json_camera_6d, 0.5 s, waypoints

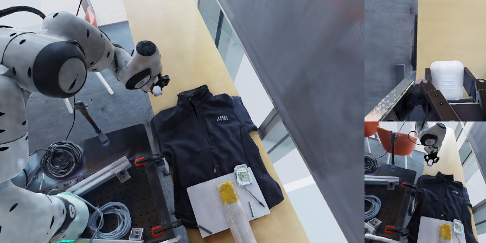R -125 -153 1098, -1 27 96, 94 -32 10, 43. Camera 1020, 0 -43 -90
{"arm": {"position": [-0.125, -0.153, 1.098], "rotation": [-0.334, -0.908, 0.254, 0.942, -0.318, 0.103], "gripper": 0.043}}

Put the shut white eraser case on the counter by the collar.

{"arm": {"position": [-0.131, -0.148, 1.169], "rotation": [-0.279, -0.923, 0.264, 0.960, -0.261, 0.102], "gripper": 0.003}}
